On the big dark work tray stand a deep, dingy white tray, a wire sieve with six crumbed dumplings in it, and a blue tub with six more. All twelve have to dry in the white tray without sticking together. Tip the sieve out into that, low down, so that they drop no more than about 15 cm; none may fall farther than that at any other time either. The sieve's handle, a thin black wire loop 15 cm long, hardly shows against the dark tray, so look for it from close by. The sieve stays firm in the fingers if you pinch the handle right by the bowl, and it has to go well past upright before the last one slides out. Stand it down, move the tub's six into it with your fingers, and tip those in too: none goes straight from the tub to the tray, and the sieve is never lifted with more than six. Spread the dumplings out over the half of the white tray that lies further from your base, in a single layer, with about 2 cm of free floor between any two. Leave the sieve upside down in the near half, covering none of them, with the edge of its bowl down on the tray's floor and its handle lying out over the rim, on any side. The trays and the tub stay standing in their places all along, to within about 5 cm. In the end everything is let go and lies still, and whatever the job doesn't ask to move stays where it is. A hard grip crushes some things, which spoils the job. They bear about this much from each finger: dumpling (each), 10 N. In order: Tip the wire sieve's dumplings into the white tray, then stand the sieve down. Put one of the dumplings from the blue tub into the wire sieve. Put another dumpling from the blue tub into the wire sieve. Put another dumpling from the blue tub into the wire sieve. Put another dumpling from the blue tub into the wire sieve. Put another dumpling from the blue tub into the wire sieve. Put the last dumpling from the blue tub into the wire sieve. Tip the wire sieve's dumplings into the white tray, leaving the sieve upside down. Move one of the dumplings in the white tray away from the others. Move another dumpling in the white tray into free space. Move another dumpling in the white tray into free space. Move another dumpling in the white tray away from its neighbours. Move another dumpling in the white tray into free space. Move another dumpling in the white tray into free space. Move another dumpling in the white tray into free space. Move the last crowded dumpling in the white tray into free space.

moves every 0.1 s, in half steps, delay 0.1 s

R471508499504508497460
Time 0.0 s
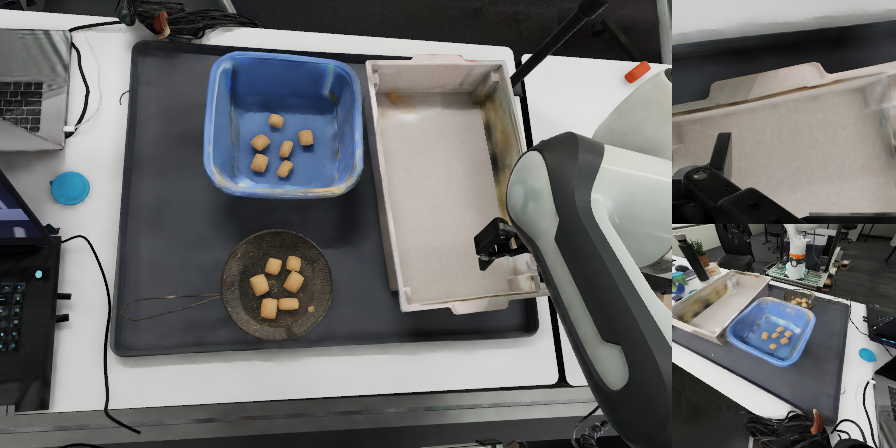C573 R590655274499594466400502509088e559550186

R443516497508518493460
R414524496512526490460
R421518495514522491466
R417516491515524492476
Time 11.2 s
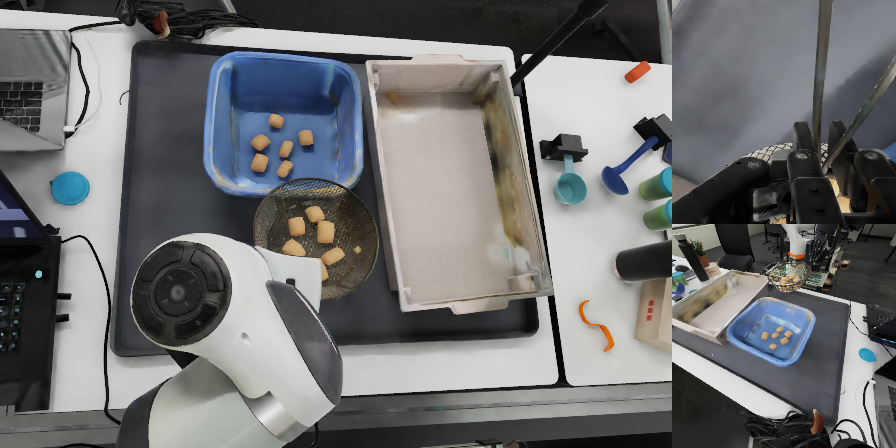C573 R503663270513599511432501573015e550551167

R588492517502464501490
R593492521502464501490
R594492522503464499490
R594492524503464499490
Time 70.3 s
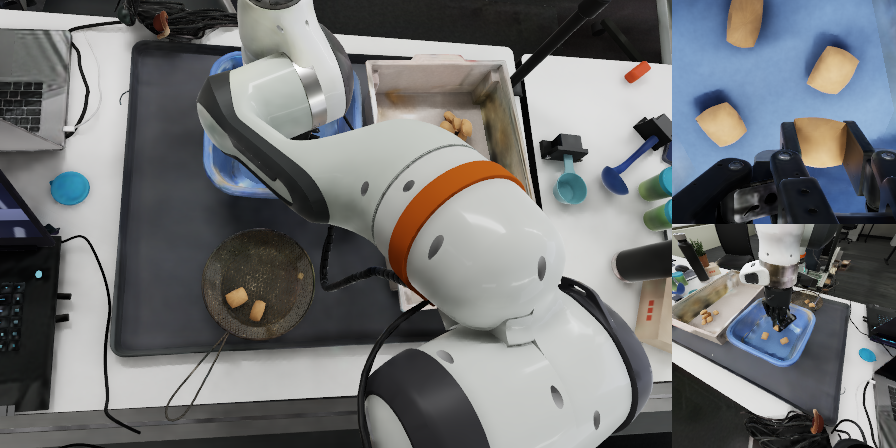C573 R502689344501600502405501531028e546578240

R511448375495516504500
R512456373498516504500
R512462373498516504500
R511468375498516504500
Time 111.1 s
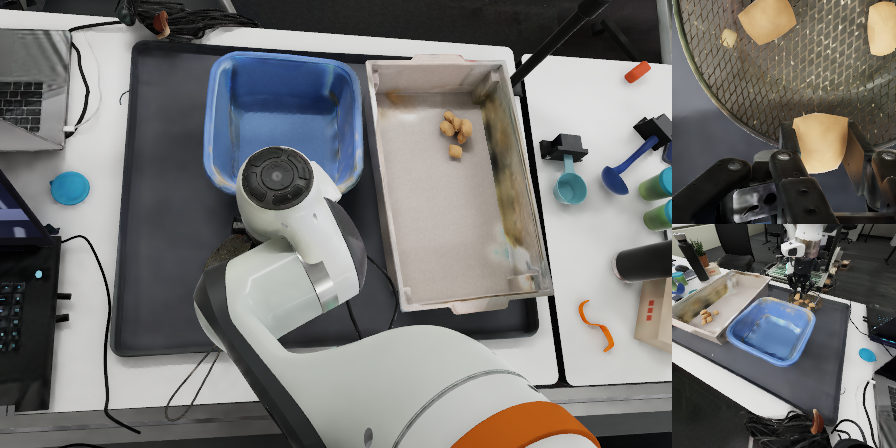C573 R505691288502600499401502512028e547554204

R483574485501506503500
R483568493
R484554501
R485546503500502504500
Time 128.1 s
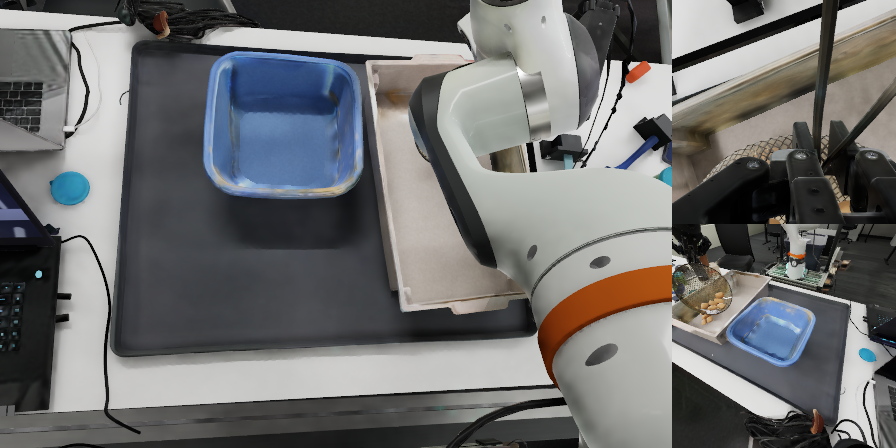C573 R600654339555583508477524406015e551561221

R452460518501484455490
R445458514502484454490
R434458513501486451490
R426458511501488451490
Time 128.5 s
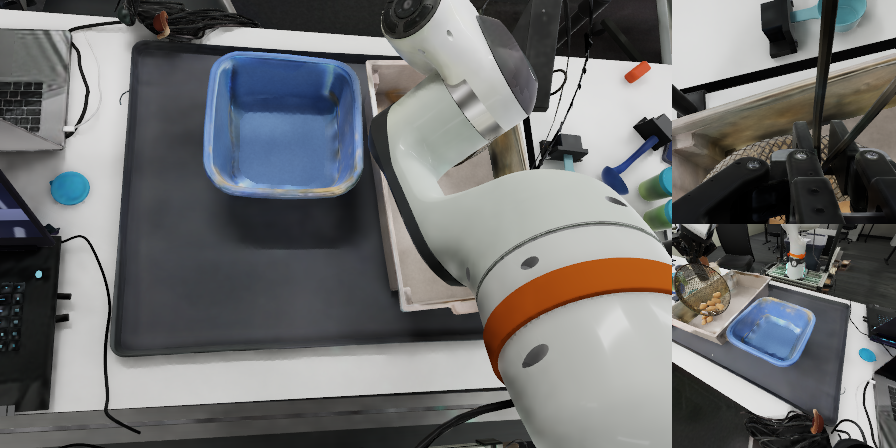C573 R594652341573567513493526404015e546562221

R420458510502490449490
R416460510502492449490
R418464511503494447490
R422468511503496447490
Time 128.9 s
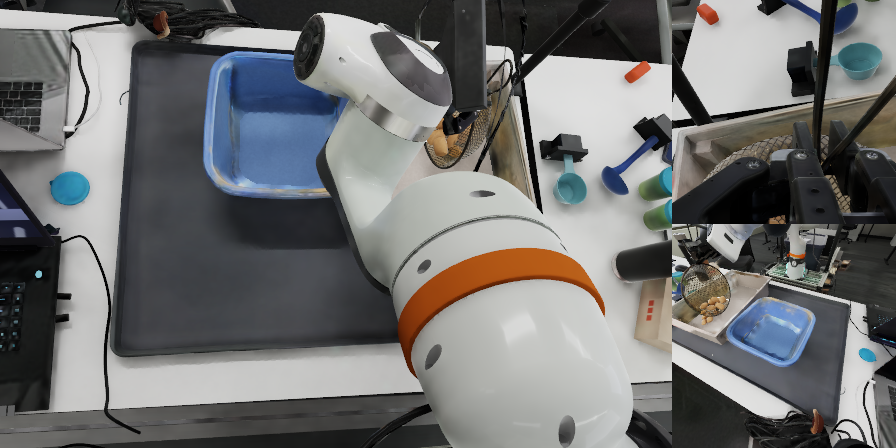C573 R584649342587545518507524403015e538565223

R443472513503498463490
R454478514504500462490
R463480515504502457490
R464484513506504454490
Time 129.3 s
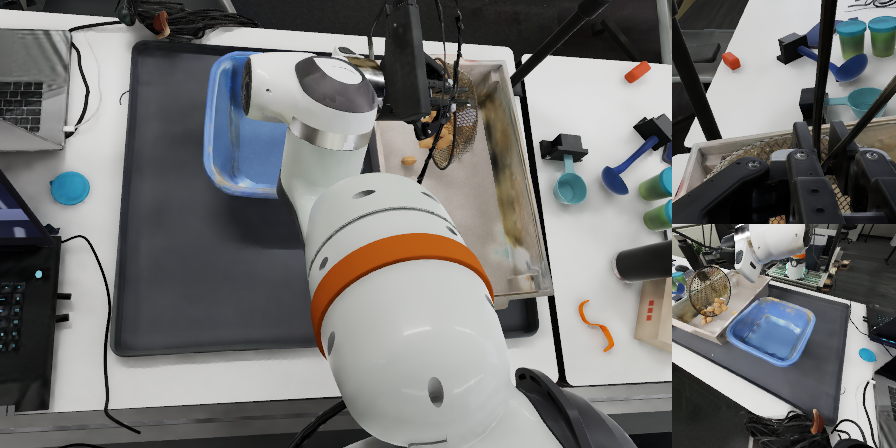C573 R576649342595525521516521403015e529570226

R461490514505504455490
R461494514507504461490
R464492513506504467490
R468490513507506470490
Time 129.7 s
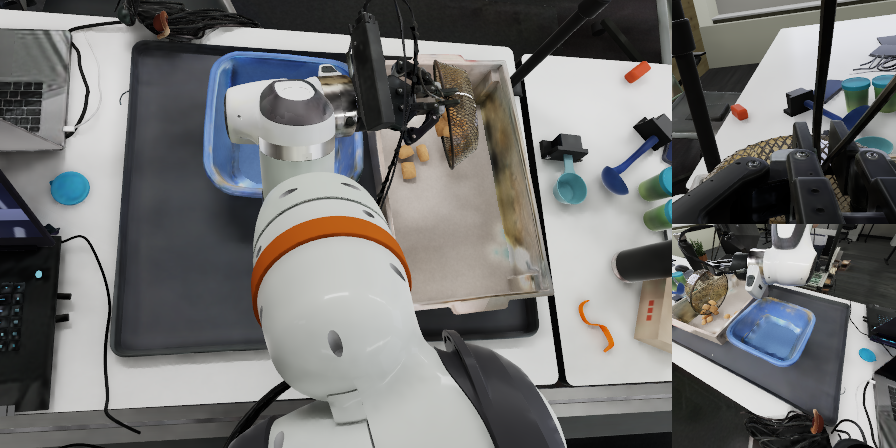C573 R573651342598504521520517404015e522577231

R472486510507506474490
R474486511507504474490
R475486509507504479490
R478486507506504485490
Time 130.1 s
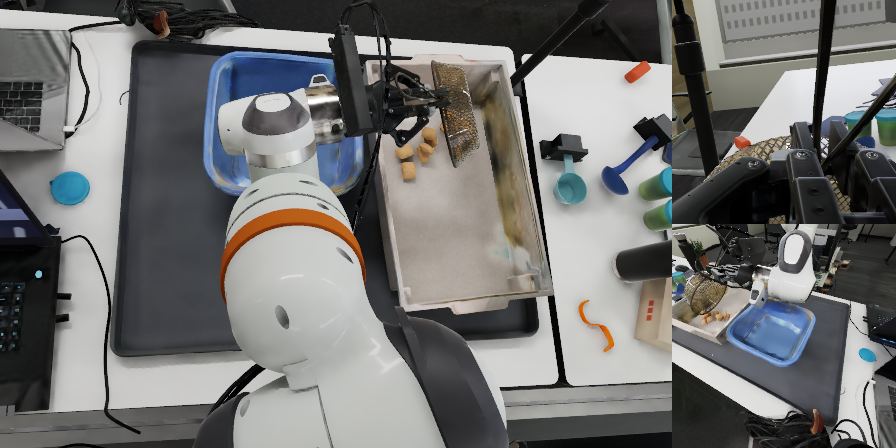C573 R571652343597490521522514404015e517584234

R484482505506504492490
R487478504506504497490
R489476503505504498490
R488476501504504500490
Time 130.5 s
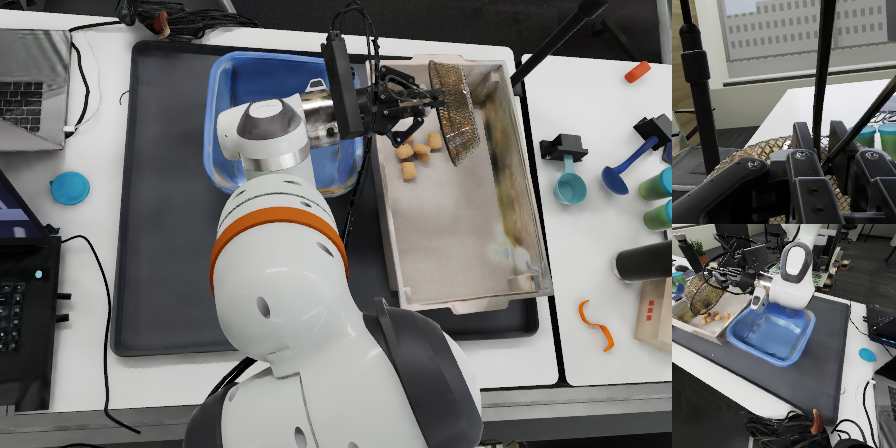C573 R570653344597485521523514404015e515588235

R489482499
R492490498
R497498496
R500502496
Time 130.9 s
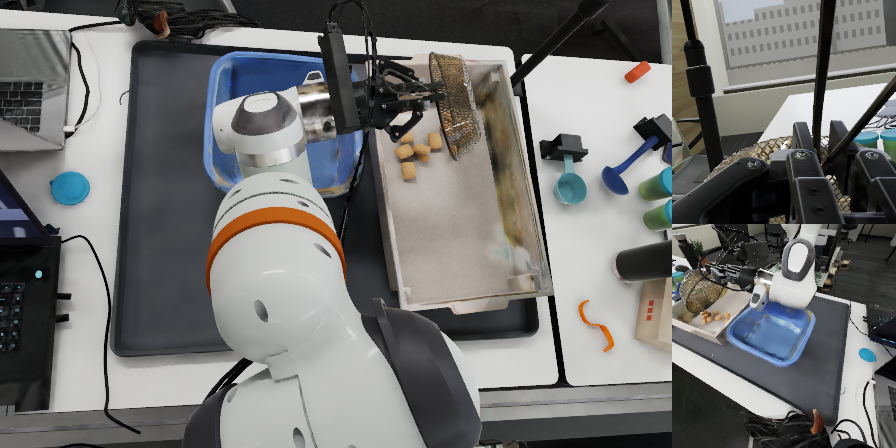C573 R568650344597484520522516404015e515588235

R501506494
R503506495
R503506495
R502504496
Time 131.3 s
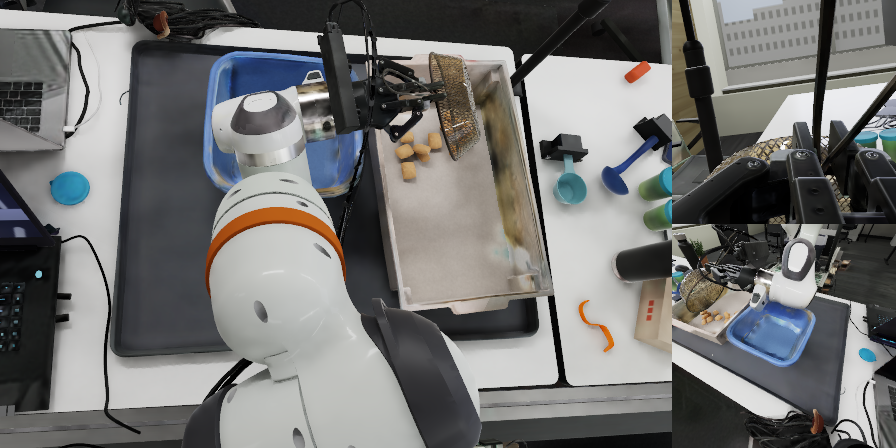C573 R568650344597484519522516404015e515588235

R501502498
R501502498
hold
hold
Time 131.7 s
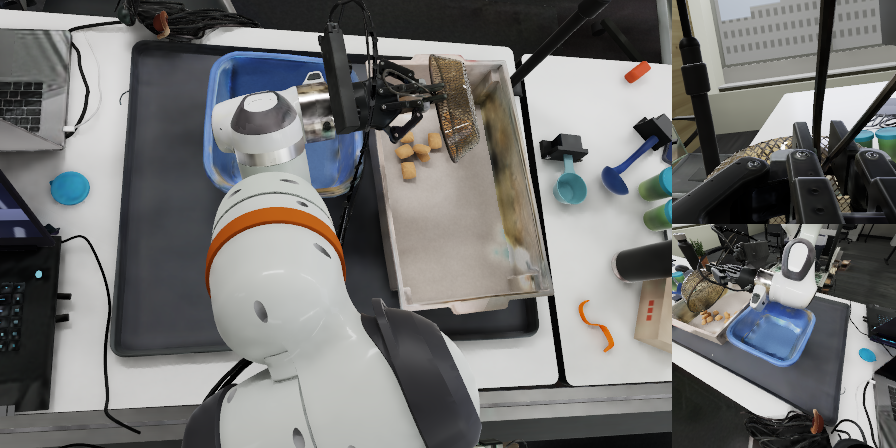C573 R568650344597485519521516403015e515587235

hold
R516500474498502504490
R533500450495504506490
R546500429491504509490
R555498411490504511490
R559498404489504512490
R557498403489502512490
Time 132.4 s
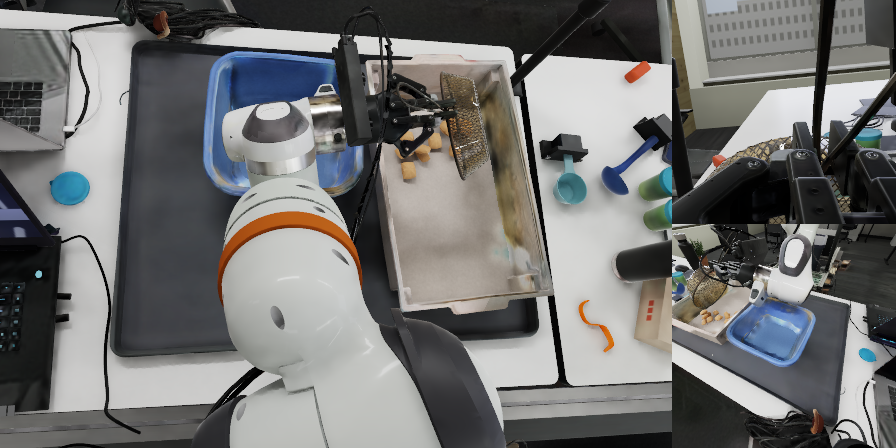C573 R574651336598487515517511402015e517583233

R555500402491500513490
R554502404491500513490
R552504408491498513490
R553506410493496514490
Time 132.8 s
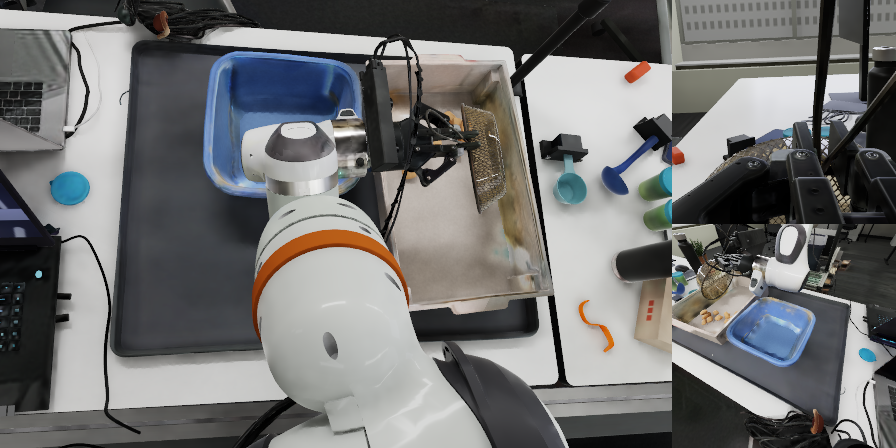C573 R582650323599492511511506401015e523574227

R555508411493496514490
R554508418493494514490
R551524423495494513490
R547536432499492511490
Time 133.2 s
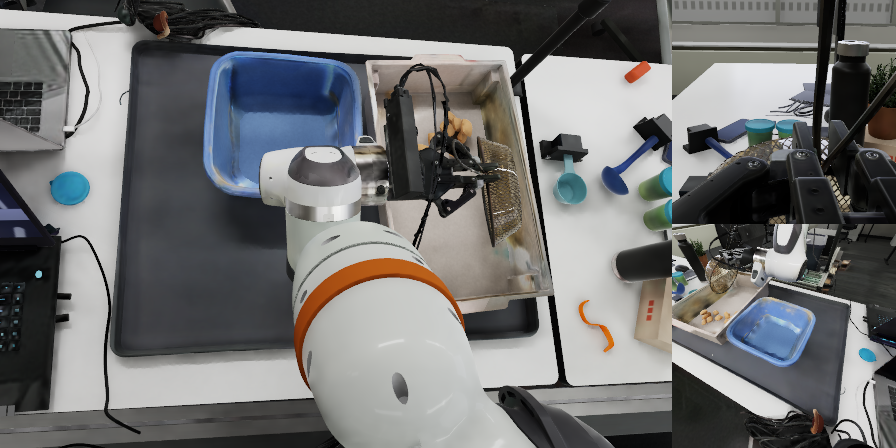C573 R589651310600497508508500400015e529567221

R539542442500492509490
R529536461502490505490
R524536472503492506490
R521534482504492505490
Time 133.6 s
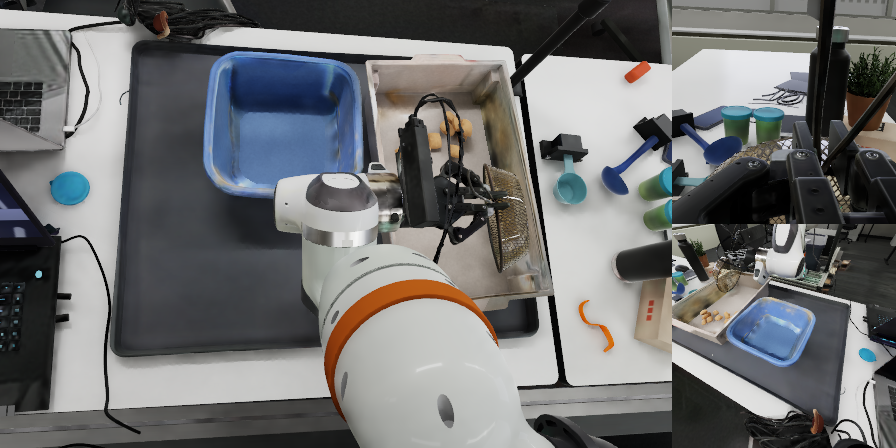C573 R594655301600499507507497400015e533563218

R519532485506492505490
R517528489506492505490
R515528492504492505490
R514526494505492503490
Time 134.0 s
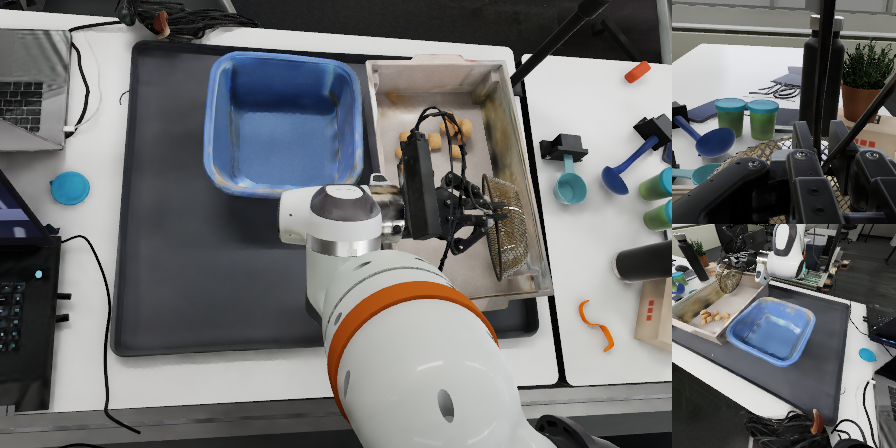C573 R595659298600500508508497400015e533563218

R513526496505492503490
R514524498505492503490
R513524500505492503490
R512524502505492503490
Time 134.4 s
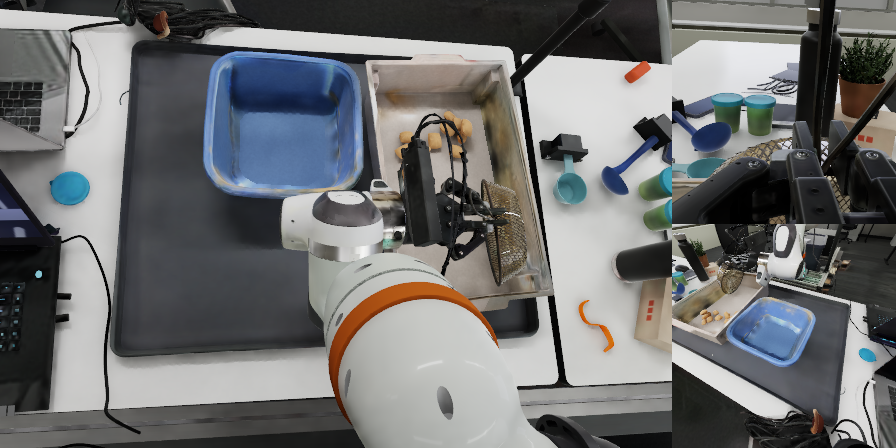C573 R596661296600501508508497400015e533563219

R512522504506492501490
R511518506506492501490
R510516507506492501490
R508516506504494502490
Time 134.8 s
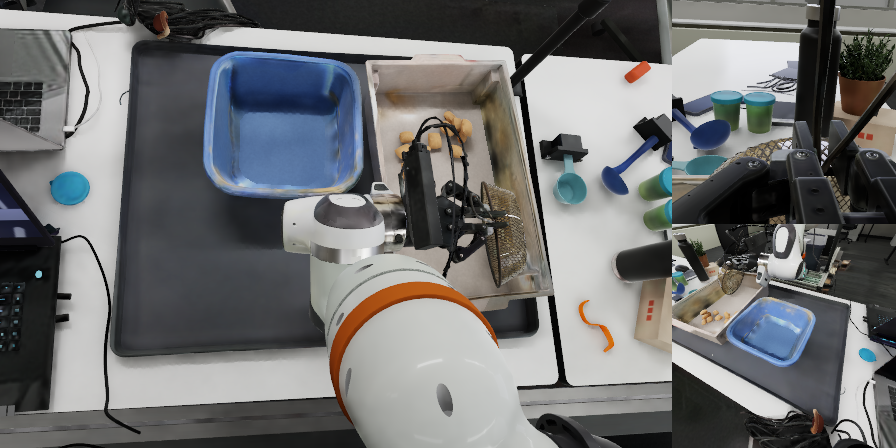C573 R596662296600501508508498400015e533563219

R508516506504494502490
R508516506504494502490
R508512506504494500490
R507508504
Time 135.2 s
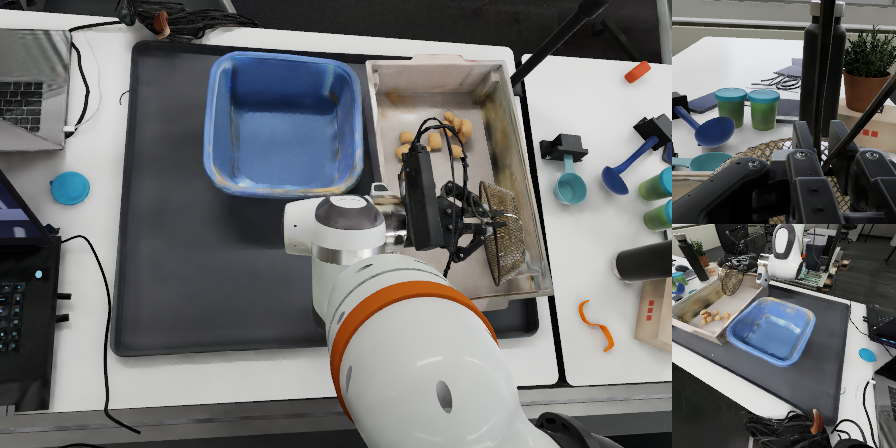C573 R597663296600502510510499400015e533564219

R504504502
hold
hold
hold
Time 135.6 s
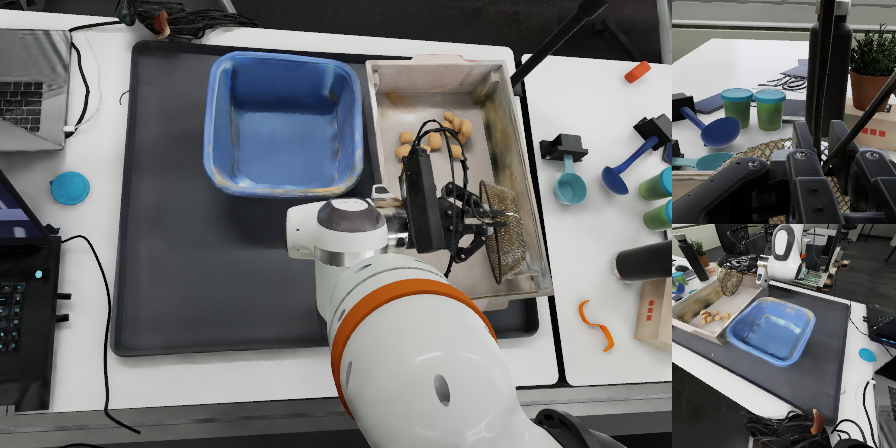C573 R597664297599501511511500401015e533564219

R500500500500500500540
R500498500500500500540
R498498499500500500540
R497498501499500502535
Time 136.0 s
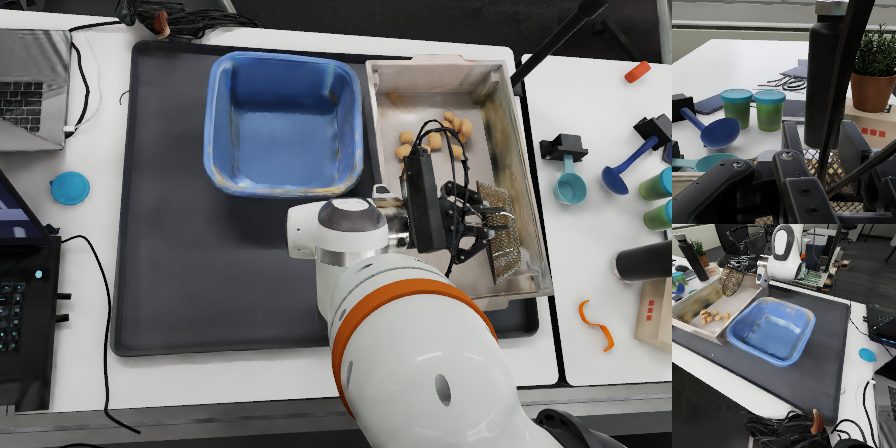C573 R598664297599501511511500401031e533564219

R477510497498500508525
R457518496499500515516
R441526492498500521506
R431530485496504525500
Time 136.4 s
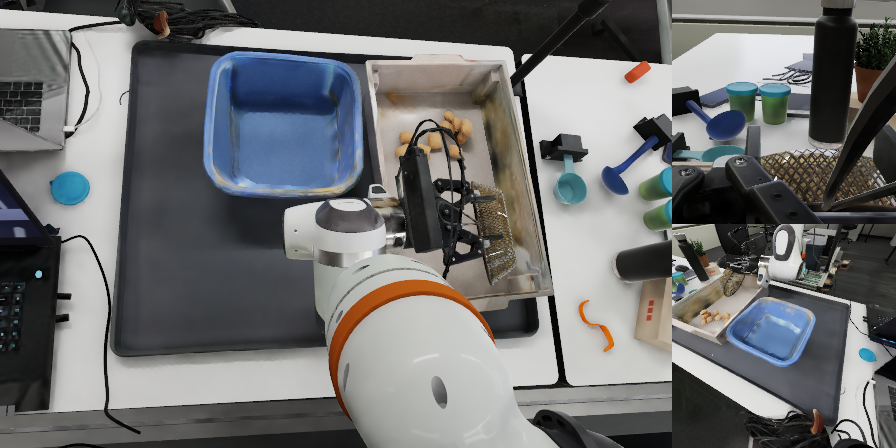C573 R595665297599504513513500401061e533564219

R426530482495504527500
R426528482495506527500
R428526483494506529500
R430526484492506528500
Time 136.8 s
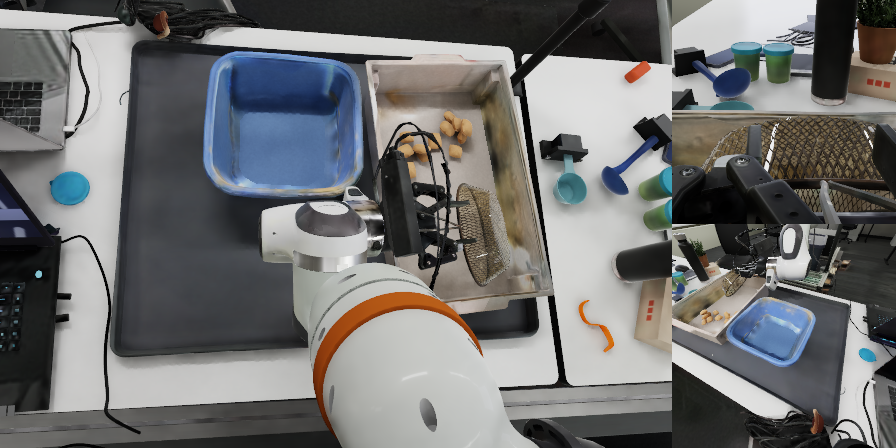C573 R585671296598514513513502401060e532563217

R430526486491504527500
R430524486492504525500
R427526485492504525500
R425526484490504524500
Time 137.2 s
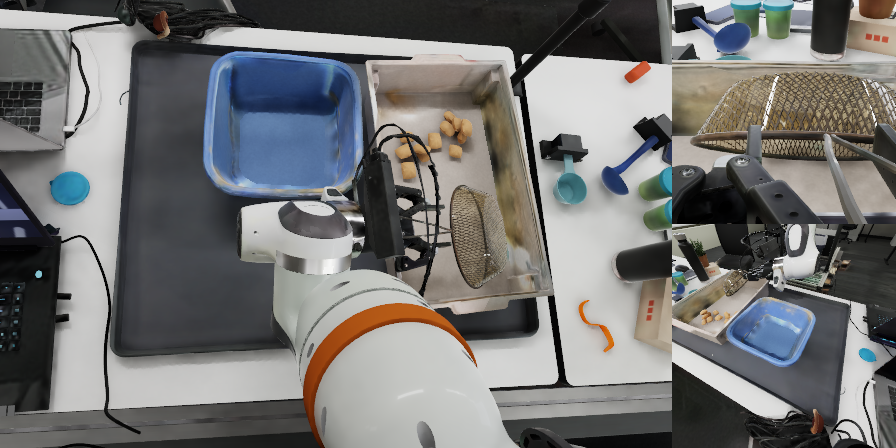C573 R576675295596525513513503401060e532562216

R423526483491504522500
R422526484491504522500
R424526485492504520500
R429526485490502520500
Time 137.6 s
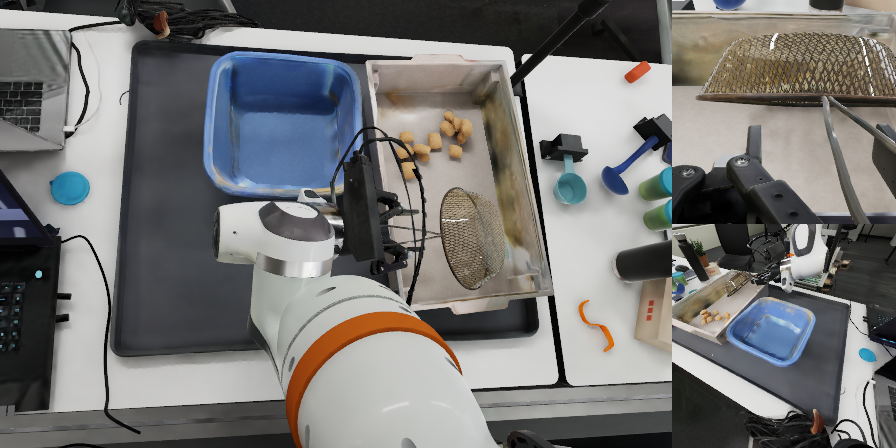C573 R566680294593535513512503401060e531562215

R428528487489502521500
R426532486490502524500
R426532486489504526500
R426532486489502526500
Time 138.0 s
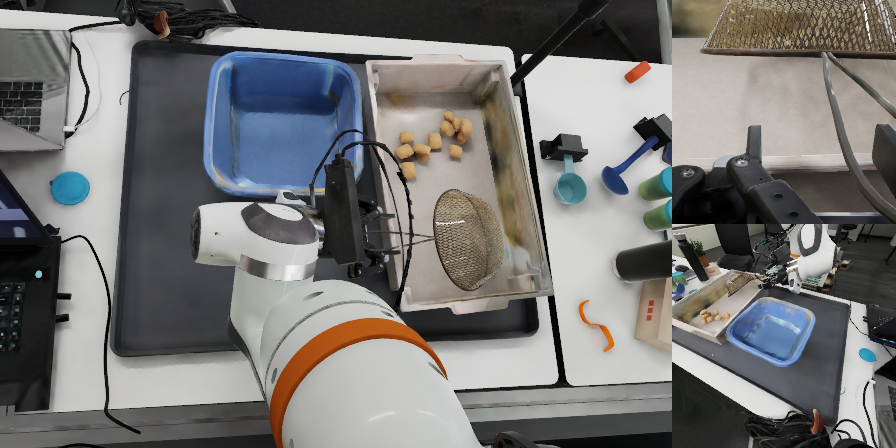C573 R556685293589544512512503401060e530562214

R426528486489502530500
R423524487489502535500
R424502485487502543500
R424480485488502550500
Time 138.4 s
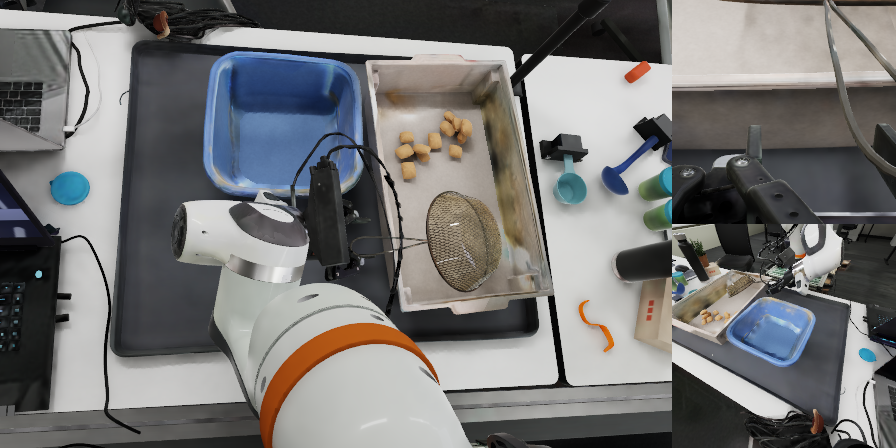C573 R546690292582556511512503401060e530561213

R432436487487500556500
R440402485487500559500
R478408502492508550500
R512426520495514540500
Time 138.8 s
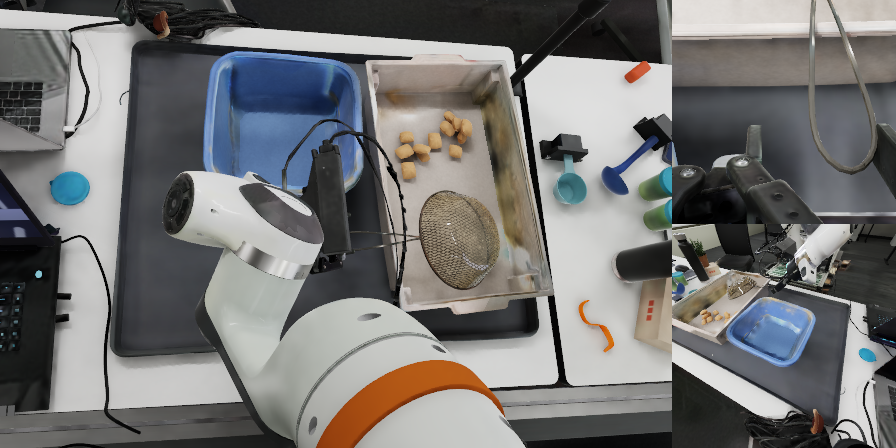C573 R536684293567574508509502400060e537557208

R537456537498520530500
R548476550496524525500
R549484562498526521500
R543484570499524520500
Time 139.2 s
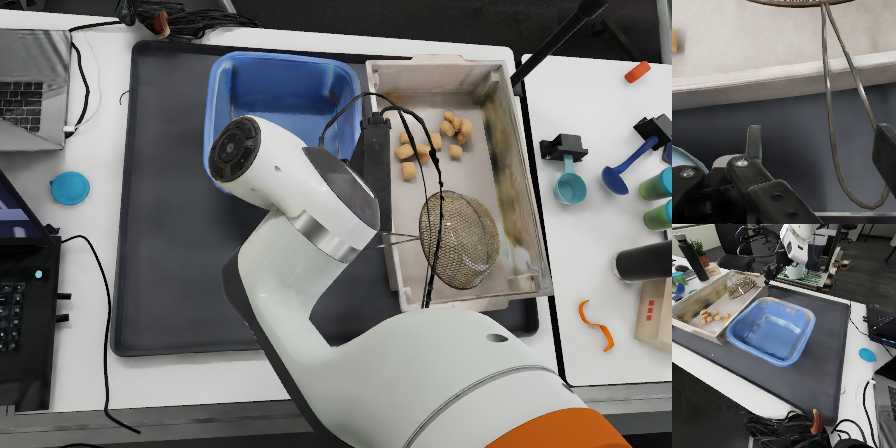C573 R542675298556583503498505400060e545554203

R540484575499524520500
R540486579497524519500
R539486581497524519500
R540486584497526519500
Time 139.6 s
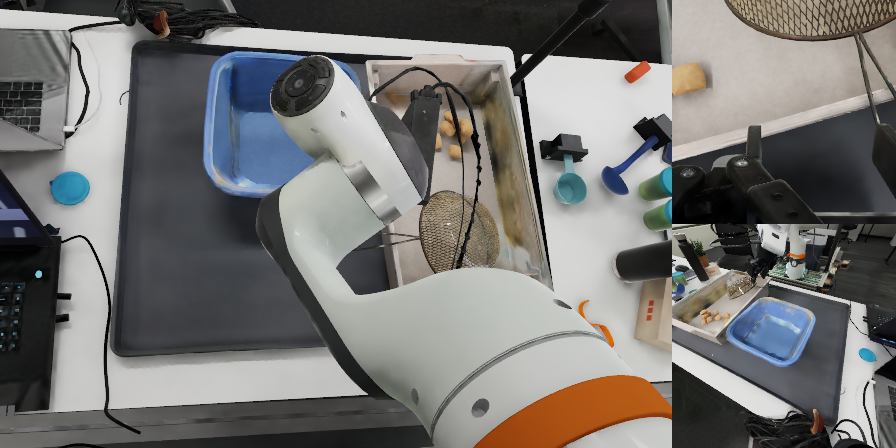C573 R551671308548588498483507402060e546555207

R542486585497526519500
R541486582497526519500
R542484580497524519500
R543482578495524518500
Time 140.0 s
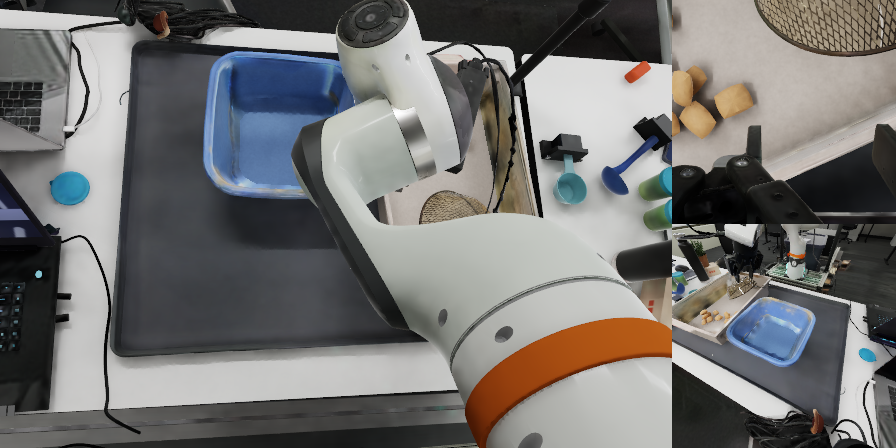C573 R559669320540591494468508406060e546558214

R539482577495524518500
R538482578495524518500
R537482580496524521500
R535484577496522521500
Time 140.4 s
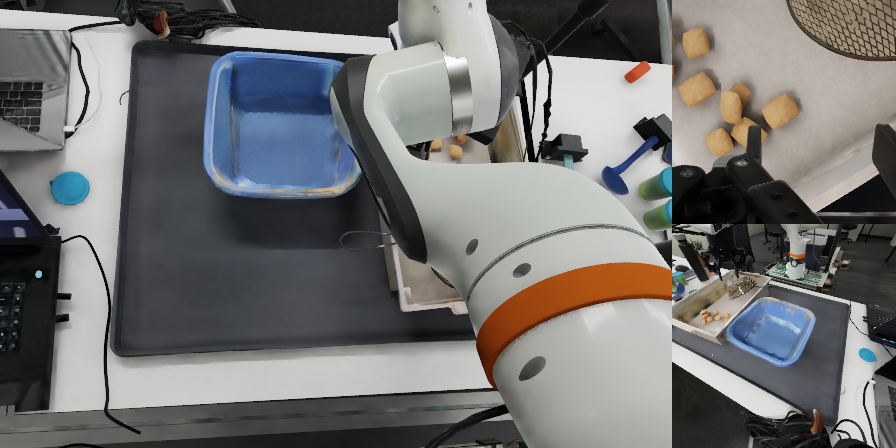C573 R568665330532594492454508411060e547562222

R521490560494516515500
R515494553494512515500
R506496546494510512500
R503496542494508515500
